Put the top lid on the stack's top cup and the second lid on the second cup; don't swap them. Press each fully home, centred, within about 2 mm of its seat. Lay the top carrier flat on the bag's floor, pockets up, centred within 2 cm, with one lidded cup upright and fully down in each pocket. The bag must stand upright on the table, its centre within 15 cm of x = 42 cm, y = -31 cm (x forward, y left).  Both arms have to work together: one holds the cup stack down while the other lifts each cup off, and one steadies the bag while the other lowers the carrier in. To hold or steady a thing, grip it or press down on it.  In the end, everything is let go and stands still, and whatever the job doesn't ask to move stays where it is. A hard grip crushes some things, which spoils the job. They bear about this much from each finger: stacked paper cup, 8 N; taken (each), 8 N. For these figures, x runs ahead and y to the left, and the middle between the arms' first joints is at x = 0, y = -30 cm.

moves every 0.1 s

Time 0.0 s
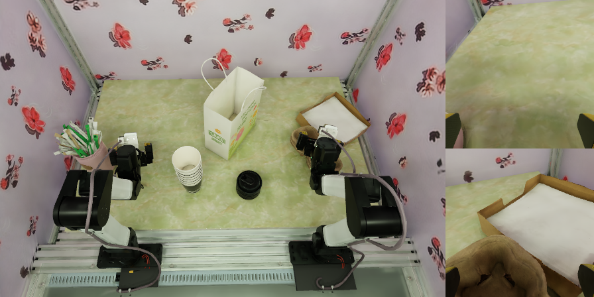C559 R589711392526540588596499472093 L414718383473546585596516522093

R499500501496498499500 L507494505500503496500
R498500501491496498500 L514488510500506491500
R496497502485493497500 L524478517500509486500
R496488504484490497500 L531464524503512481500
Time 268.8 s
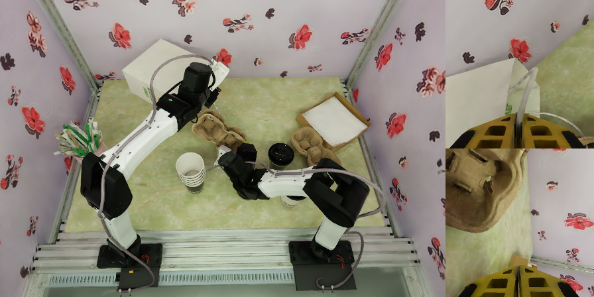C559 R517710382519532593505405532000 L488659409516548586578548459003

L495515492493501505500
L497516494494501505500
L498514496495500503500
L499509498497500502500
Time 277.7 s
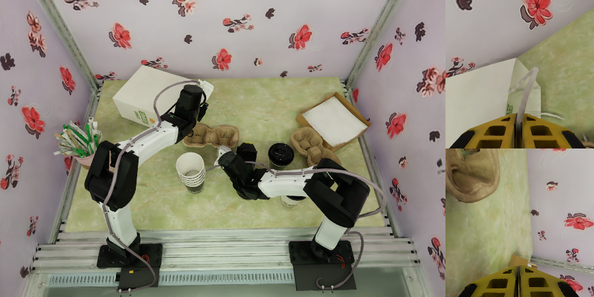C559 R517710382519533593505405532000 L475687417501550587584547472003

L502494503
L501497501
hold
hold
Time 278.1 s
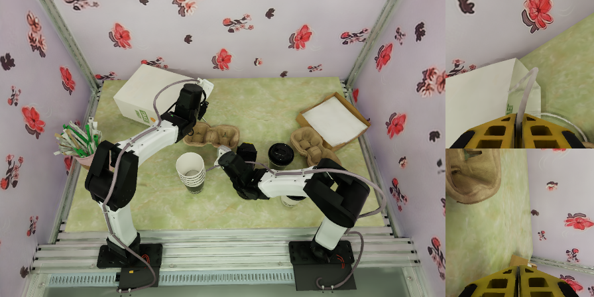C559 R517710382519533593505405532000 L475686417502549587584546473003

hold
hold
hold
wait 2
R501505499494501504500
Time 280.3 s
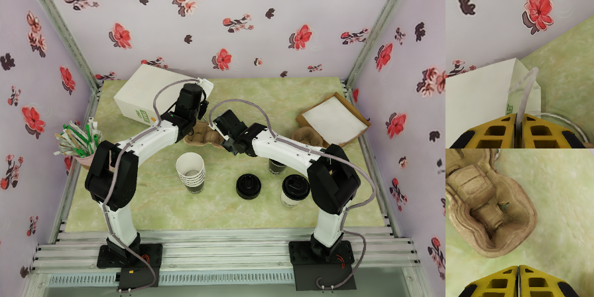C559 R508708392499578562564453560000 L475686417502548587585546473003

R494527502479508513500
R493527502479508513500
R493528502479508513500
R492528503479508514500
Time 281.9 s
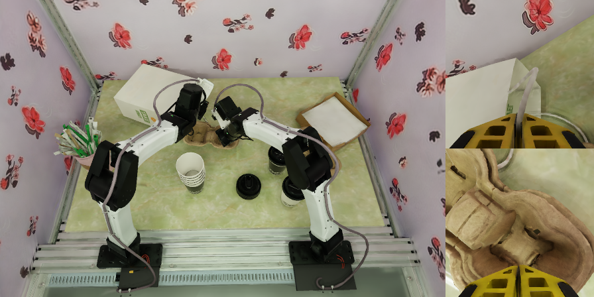C559 R501727403482592535583495556000 L475686417502548587585546473003

R506523502494492498500
R511520501493488496500
R515520499492485495500
R519522495490483493500
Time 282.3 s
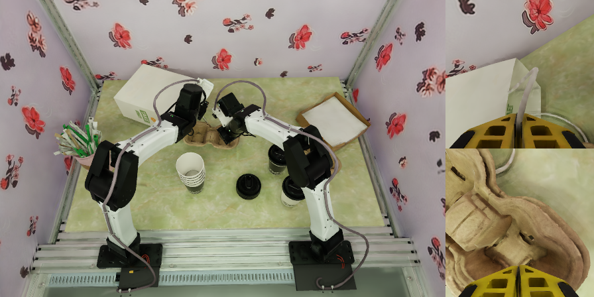C559 R502726405480592533577495563000 L475686417502549587585546473003

R521525491489482492500
R521526490488482491500
R521526488488481491500
R521525488487481491500
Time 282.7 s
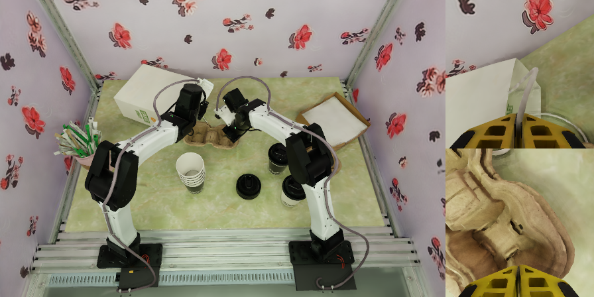C559 R505726405481595526567493574000 L475686417502549587585546473003

R522525487487481491500
R523525487487482491500
R525525486488482490500
R525525485488483490500
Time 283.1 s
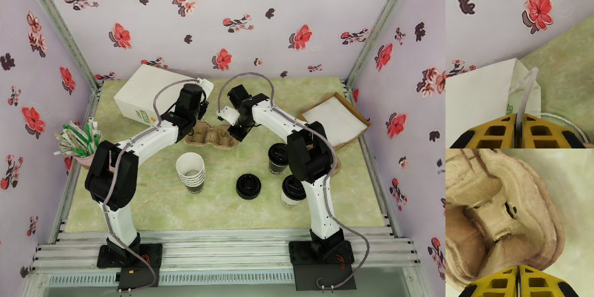C559 R509727404484597520554492584000 L475686417502549587585546473003

R523524485488485490500
R521523486489487491500
R517523487489491493500
R517524487490492493500
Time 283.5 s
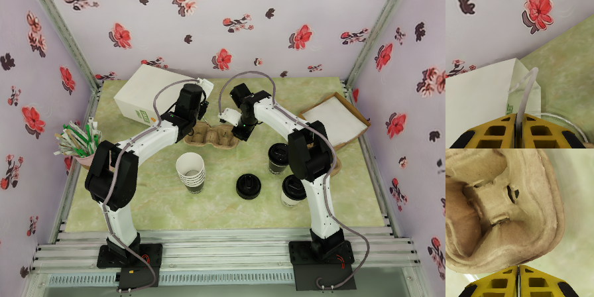C559 R512727403487598516544491590000 L475686417502549587585546473003

R518524488490492493500
R519523488490492493500
R520523489490492492500
R518522490491494493500
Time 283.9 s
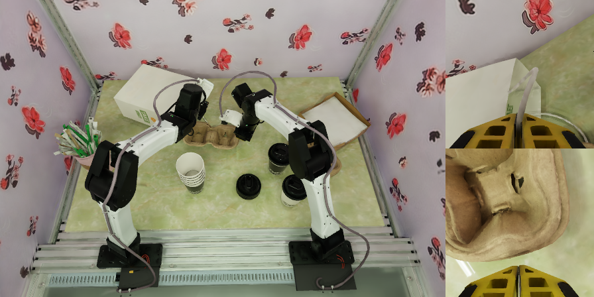C559 R514727402488598513537492592000 L475686417502549587585546473003

R515523491491496494500
R514523491491498495500
R513522492492499495500
R513522492492499495500
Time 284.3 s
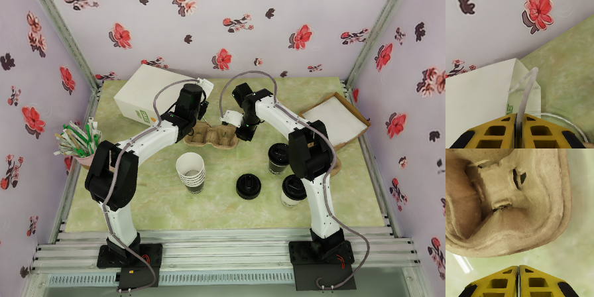C559 R514728402489599512535492593000 L475686417502549587585546473003

R512522492492499495500
R511520492493499496500
R507512494495500497500
R503503496
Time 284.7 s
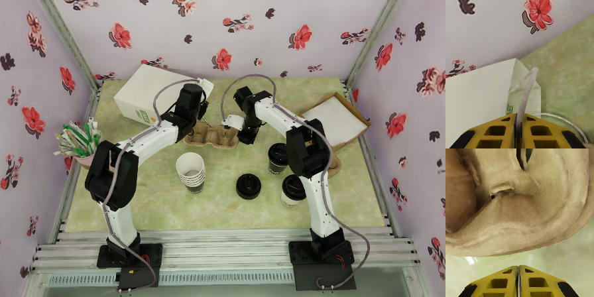C559 R517733400493600506534497594000 L475686417502549587585546473003

R501501498
hold
hold
hold
R505500499499496498500
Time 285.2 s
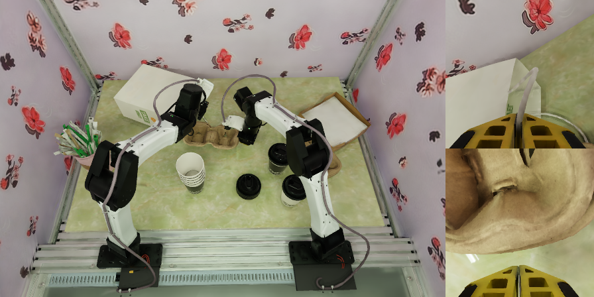C559 R518733399493600505534498594000 L475686417502549587585546473003

R511499498499491496500
R516499497498488494500
R520500497497487493500
R518500498497489493500
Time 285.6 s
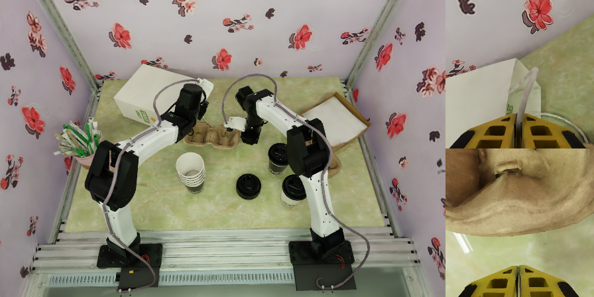C559 R521733399497600503524498597000 L475686417502549587585546473003

R516501498497490494500
R511494495497494495500
R506488493496496496500
R501479494497498498514
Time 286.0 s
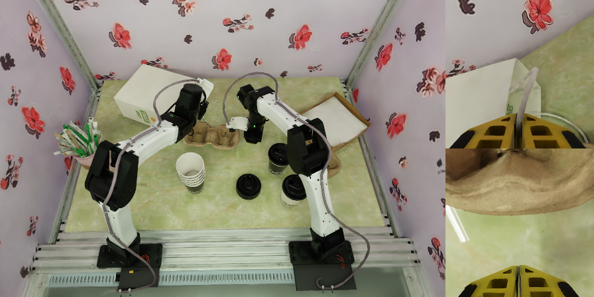C559 R523731399501600501518499598002 L475686417502549587585546473003

R496475496497499499506
R489476495498498501509
R482479495497496502505
R478486492497495503527
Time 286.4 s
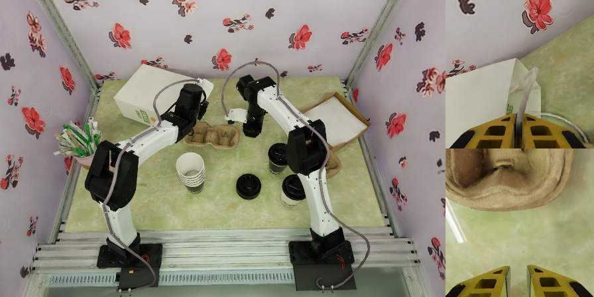C559 R521722402500600504517496598017 L475686417502549587585546473003

R474491490496494503521
R475495487496495504511
R477496488496495504500
R481496490496496504514
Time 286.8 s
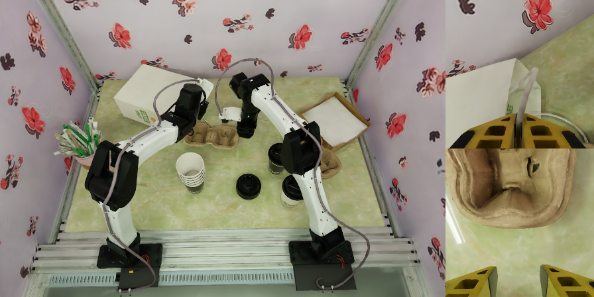C559 R515720401498600504513497599036 L475686417502549587585546473003

R482496493497497504514
R483497493497497504508
R483498492497497504500
R482498492498497504500
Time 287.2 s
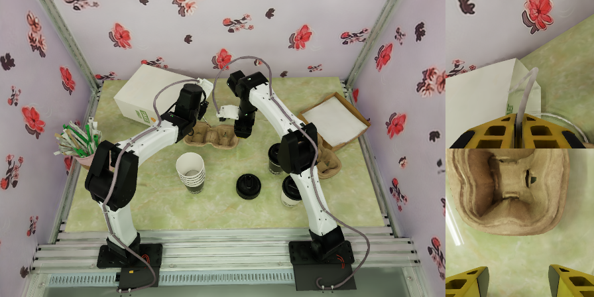C559 R513719402497600504512496599046 L475686417502549587585546473003

R482498492498497504500
R485499492498497504500
R487500493498498504500
R490501493497498503500
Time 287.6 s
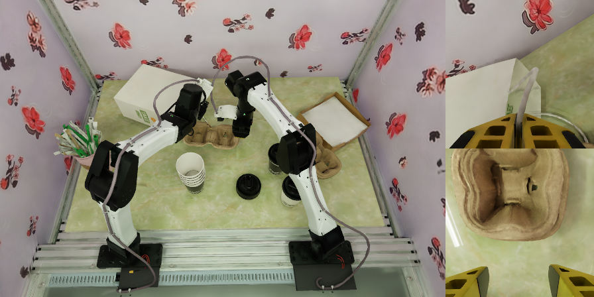C559 R511718402496600505511496599046 L475686417502549587585546473003

R490501493497498503500
R490500493497498503500
R491501492497498503500
R491500493498499503500
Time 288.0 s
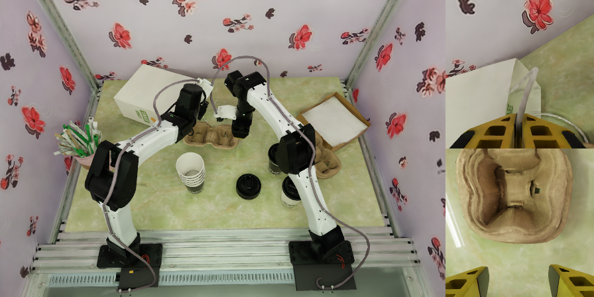C559 R510718401494600503510497599046 L475686417502549587585546473003

R493500495
R497500497
hold
hold
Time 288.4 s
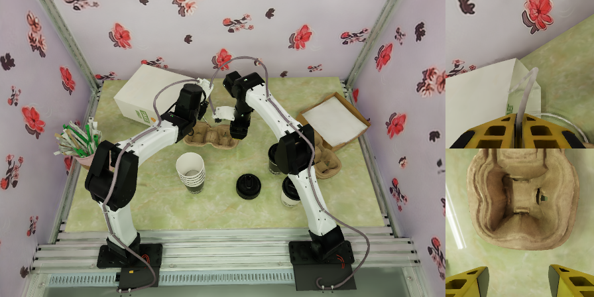C559 R508718400493600502509499600046 L475686417502549587585546473003

hold
hold
R500498502
R500497503
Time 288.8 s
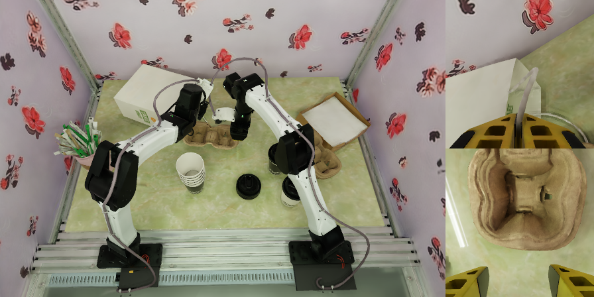C559 R509719399494600500509500600046 L475686417502549587585546473003

R500496503
R500496503
R500496503
R500496503
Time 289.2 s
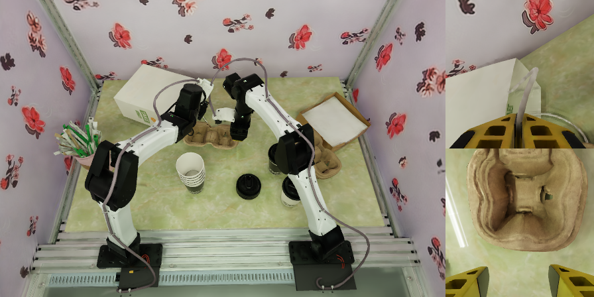C559 R509720399494600501509500600046 L475686417502549587585546473003

R500495503
R500495502
R500495502
R500495502
R490497505504502504495
R481498508507503509495
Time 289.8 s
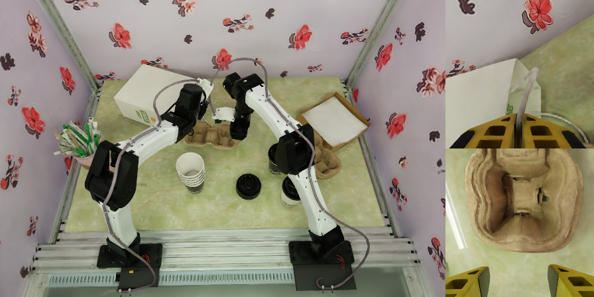C559 R508719400492600503510498599044 L475686417502549587585546473003

R476503500506503510500
R472507492504502510500
R474506493503501508500
R476507491502501507500
